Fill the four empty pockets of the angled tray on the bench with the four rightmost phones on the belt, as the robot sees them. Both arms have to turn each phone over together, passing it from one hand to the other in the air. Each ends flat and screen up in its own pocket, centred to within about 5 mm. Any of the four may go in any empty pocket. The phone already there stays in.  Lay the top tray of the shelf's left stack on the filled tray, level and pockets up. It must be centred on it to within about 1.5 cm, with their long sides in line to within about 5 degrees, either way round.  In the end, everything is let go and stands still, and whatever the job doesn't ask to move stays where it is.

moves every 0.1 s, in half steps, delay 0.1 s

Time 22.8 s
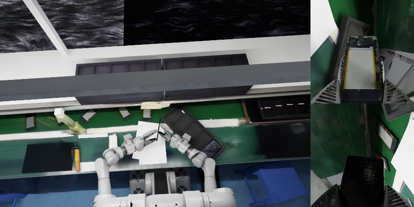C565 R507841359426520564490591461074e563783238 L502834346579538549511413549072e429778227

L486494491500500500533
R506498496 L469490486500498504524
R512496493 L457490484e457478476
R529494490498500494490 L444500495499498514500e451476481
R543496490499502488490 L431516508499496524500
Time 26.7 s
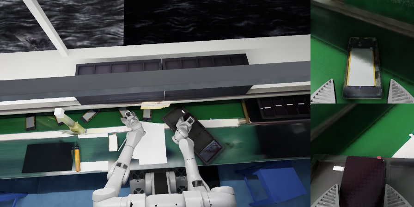C565 R559864381525580555575521437074e547780251 L440877398464574556584500554090e443771280

R492526502500506500490 L495522512
R498520504 L500514506
R502514504 L500510502
R504508502 L502508500
R504506502 L502506500
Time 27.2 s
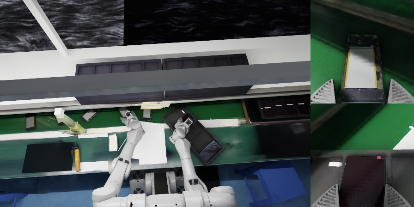C565 R558870381526580554573521434074e543778253 L439881400463574556584500554090e445767286

R504502504 L502504500
R504500504
R506498502
R506498502
R504498502
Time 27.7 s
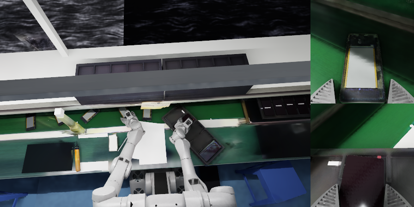C565 R558871381526580554573521434074e543778253 L439881400464574556584500554090e446767286

R506498502
hold
hold
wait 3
R500500500500500500515 L500500500500500500475
R500500500500500500515 L500498500500500500475
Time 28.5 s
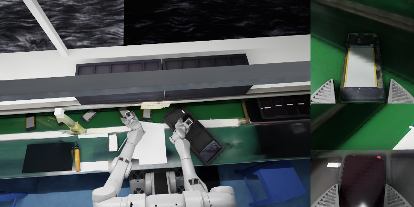C565 R558871381527579555572521434074e543778253 L439882399464574556584500554083e446767286

R500500500500500500512 L500498500500500500489
L500498500500500500493
L498498498500500500493
L498494498500500500493
L498496498
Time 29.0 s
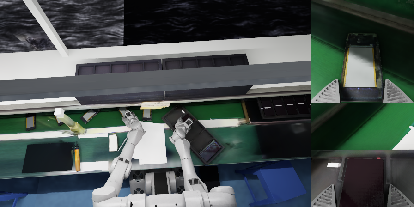C565 R558871381527579555572521434086e543778253 L440881400464574557584500554073e445767286

hold
hold
hold
R498478500500494500500 L494474498498502502488
R498458500500488500500 L492448500496504504490
R499440490502474502500 L476440501491514512490
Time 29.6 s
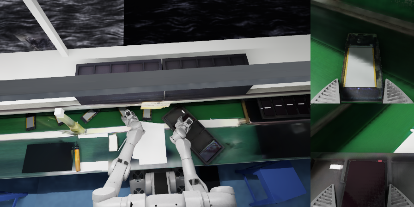C565 R558867382526579556574521436086e545779252 L439877400464574556585501553073e443768284

R499430484504464504500 L460446500487522519490
R504412470508454508514e563516443 L438456499482532529490
R502396460509448511514e575512448 L424462502478540537490e450480505
R497392444511446515509 L409462507474546545490e449470517
R499394438513446517500 L411466507472546545490
